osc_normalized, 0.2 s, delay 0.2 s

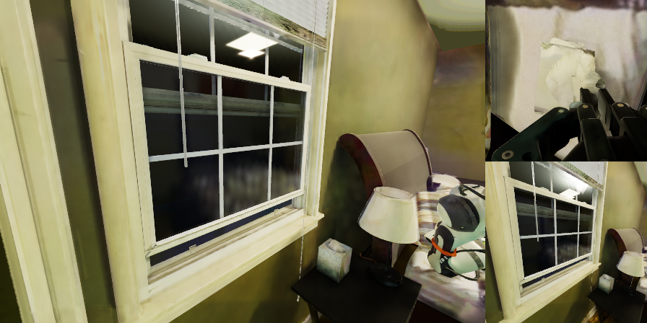R 190 -765 25, -11 -57 -81, -21 81 -54, 9. Camera 228 538 711, 74 -64 -20, -65 -76 1

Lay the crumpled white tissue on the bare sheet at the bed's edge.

[0.001, -0.003, 0.001, 0.000, 0.000, 0.000, 1.00]
